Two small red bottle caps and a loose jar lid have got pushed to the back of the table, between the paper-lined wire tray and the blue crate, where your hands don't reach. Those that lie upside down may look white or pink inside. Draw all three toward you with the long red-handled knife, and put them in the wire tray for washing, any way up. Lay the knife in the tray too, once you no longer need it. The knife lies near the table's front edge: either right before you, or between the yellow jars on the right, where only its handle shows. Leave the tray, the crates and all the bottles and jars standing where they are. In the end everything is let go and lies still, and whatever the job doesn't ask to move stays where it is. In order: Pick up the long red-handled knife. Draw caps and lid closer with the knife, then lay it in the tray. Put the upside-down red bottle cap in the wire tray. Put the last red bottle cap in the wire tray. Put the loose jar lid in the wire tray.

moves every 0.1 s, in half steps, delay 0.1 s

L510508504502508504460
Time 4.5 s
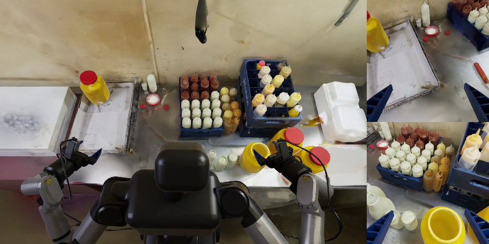C563 R594734337472559576593496537102e590698223 L386737341531557576593501462102e388732238

L521516509501516508460
L542534517504534514473e482480503
L560546524505550522492e472472512
L573562523503556523500
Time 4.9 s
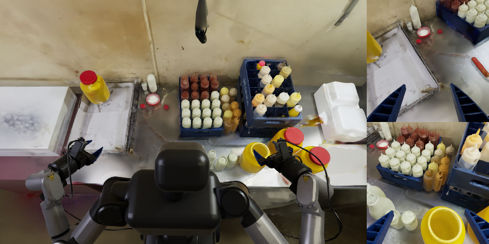C563 R594734337472559576593496537102e590698223 L392741344539558572583511446063e386731240

L580562529505562526500
L580562531505562528500e451474560
L580560531507564527500e447460566
L579564523505564526500
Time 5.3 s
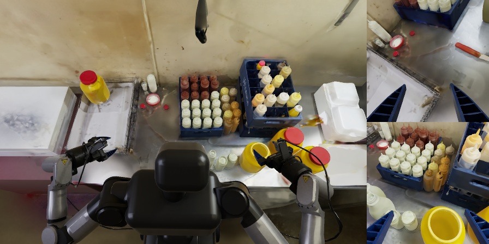C563 R594734337472559576593496537102e590698223 L406752349553563556553526420062e379728249

L579562523505562526500
L576560520505564528500
L574560516508564529500e473466607
L572560511508564529500e484466607
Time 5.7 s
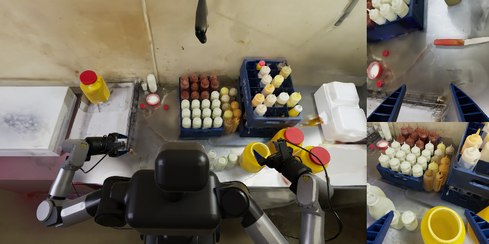C563 R594734337472559576593496537102e590698223 L424767354560574529499537407062e371723270

L569562504506564530500
L567558500506564530500
L566556498507564527500
L569556493507564527500e538510601
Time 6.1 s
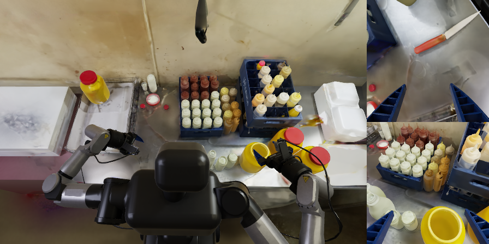C563 R594734337472559576593496537102e590698223 L438780354551586507450536421062e372722291

L567556489507564527500e546508600
L562556482508566529500
L563558480508564529500
L565558479507564527500
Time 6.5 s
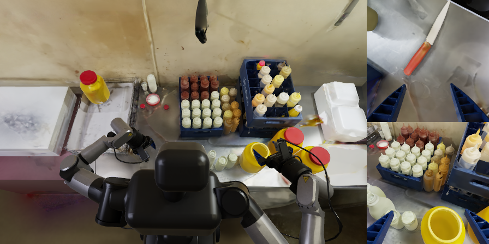C563 R594734337472559576593496537102e590698223 L450792351531595492414525456062e383725310

L563556480507564527500e583506582
L559552480507560527500e583496578
L549548483506558526500
L536534487503540518500
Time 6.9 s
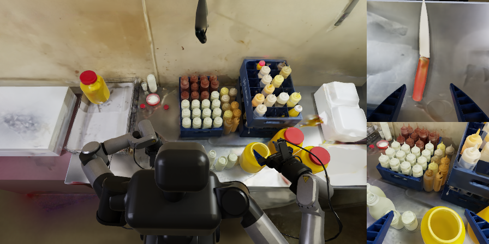C563 R594734337472559576593496537102e590698223 L461802347510599489401509493062e397728324

L523522493503522512500
L508510499502510506500e517482521
Le504480514
L495500504
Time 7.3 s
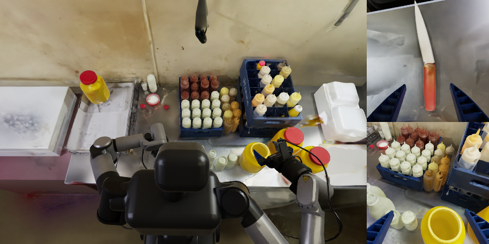C563 R594734337472559576593496537102e590698223 L467808345499599490401501514062e407729330

hold
hold
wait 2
L501508508500500500489
L503518516500500500489
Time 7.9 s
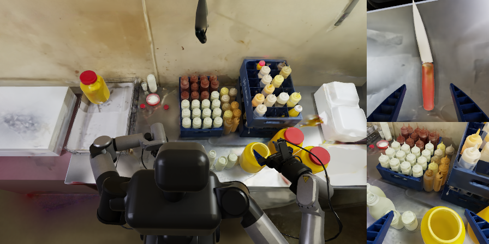C563 R594734337472559576593496537102e590698223 L467808346499599490401500514060e408728331

L508538534500502500494
L510556550e539492520
L512566558e551492524
L508568564501504502500
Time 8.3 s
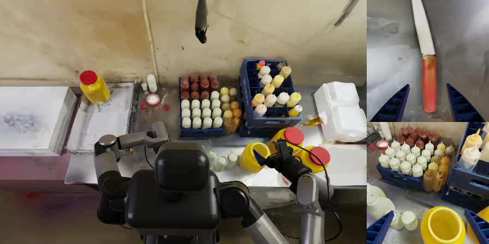C563 R594734337472559576593496537102e590698223 L468815351500599489401501514052e411728332

L507560543
L505552522
L502540506
L499530498
